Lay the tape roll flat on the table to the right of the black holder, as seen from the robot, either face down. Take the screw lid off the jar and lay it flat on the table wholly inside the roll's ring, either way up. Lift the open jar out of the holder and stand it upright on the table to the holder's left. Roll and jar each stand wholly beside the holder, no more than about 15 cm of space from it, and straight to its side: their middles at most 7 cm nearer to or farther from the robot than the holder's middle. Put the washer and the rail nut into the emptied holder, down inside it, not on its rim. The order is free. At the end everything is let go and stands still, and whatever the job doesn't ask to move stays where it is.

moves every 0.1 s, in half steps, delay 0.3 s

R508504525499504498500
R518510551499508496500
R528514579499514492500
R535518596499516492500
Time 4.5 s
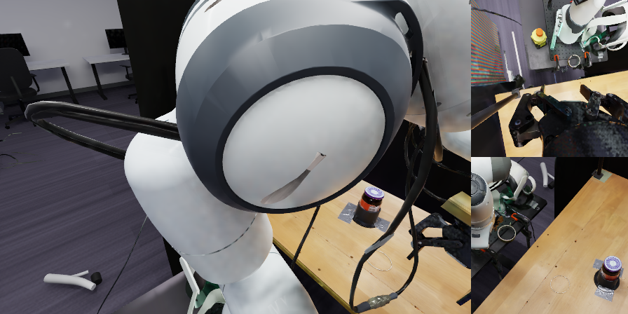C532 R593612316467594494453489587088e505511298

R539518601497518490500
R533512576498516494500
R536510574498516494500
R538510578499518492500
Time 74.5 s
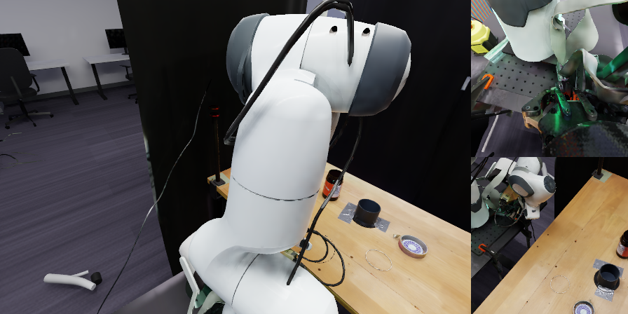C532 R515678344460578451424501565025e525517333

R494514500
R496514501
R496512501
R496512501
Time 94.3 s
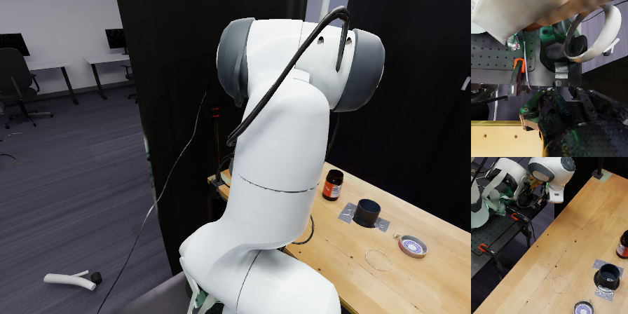C532 R512676385467591474438500578038e522518339

R499496498
R501496497
R501496497
R497510490
R491522486
R489528485
R489534485
R490536489
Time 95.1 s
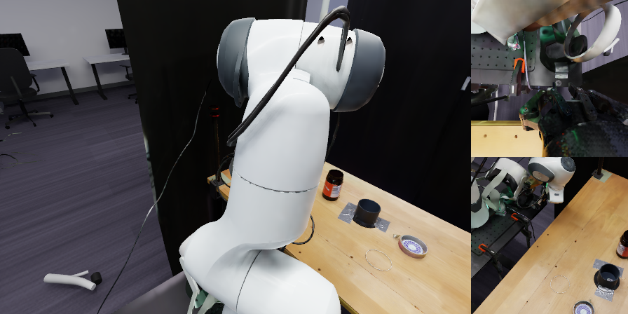C532 R512676385467590474438500578038e522518339

R491534490
R492530494
R490528495
R491526497
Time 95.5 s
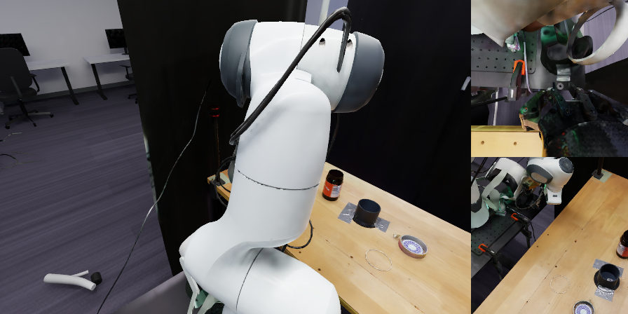C532 R511679383467590473438500578038e523519341

R492524496
R495522497
R495520497
R497520499
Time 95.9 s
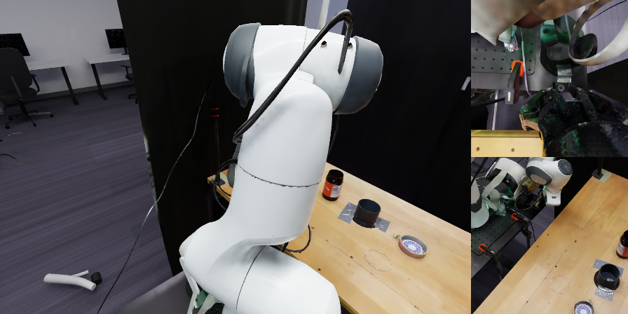C532 R510681382466590473438500578038e524520342

R497516499
R497514499
R497514499
R498512501
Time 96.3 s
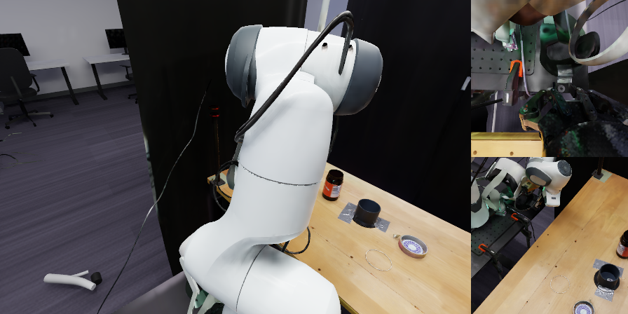C532 R510683382466590473438500578038e524521343

R497512499
R497508499
R497504499
R497504499
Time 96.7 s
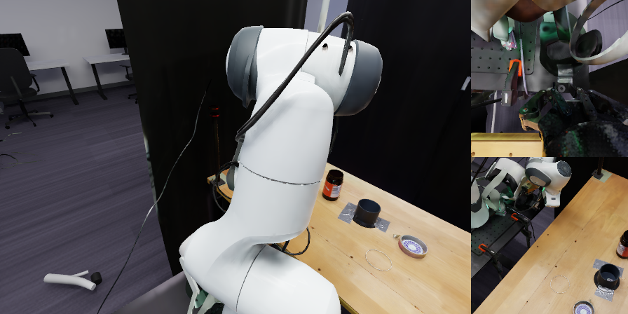C532 R510684382466590473438500578038e525522344

R497504499
R499504498
R499504498
R499504498
R499504498
R499504498
R499504498
R499504498
R499500498
R499496498
R499496498
R499496498
R501496497499500498462
R501496497499500498462
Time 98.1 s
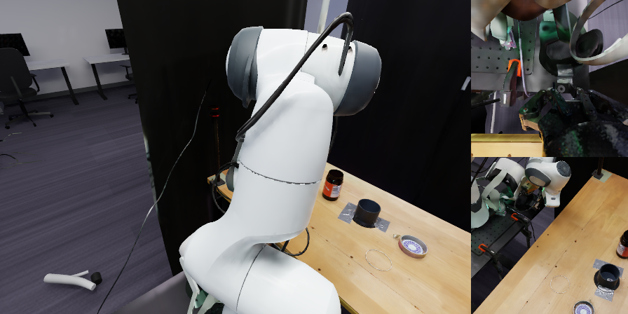C532 R509684382467590474437500578038e525522344

R501498497499500498465
R501498497499500498476
R501498497499500498481
R502498499499500498481
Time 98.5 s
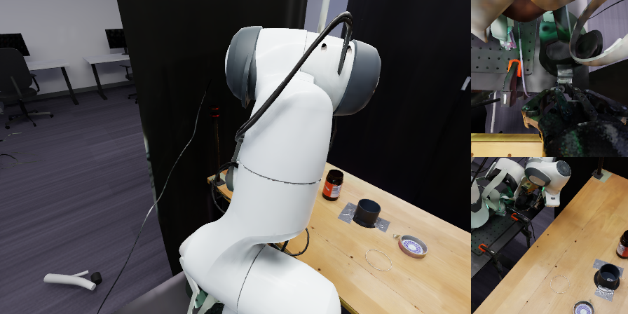C532 R509684382467591474437500578022e524522344

R502498499500500500481
hold
hold
hold
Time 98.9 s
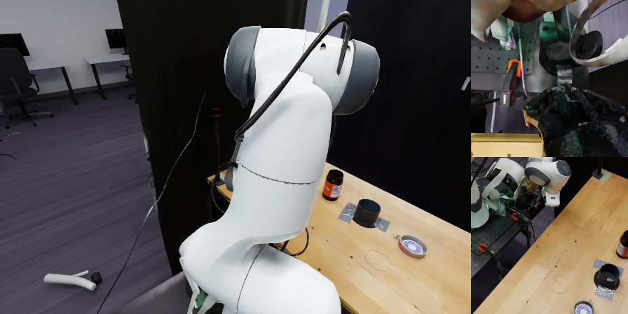C532 R509684382467591474437500578020e524521343

hold
R507486502
R510474505
R522440516
R533408523
R555380535
R573362544
R589384541501500496490
R598414536502498493490
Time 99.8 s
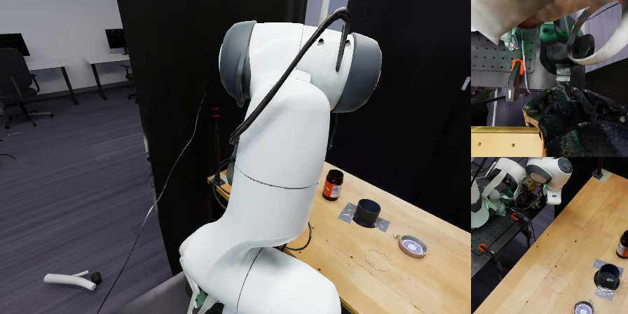C532 R511678384467591474437499578020e522519339

R598442530502498493490
R571466519
R573478519499498496490
R582486520499496496490
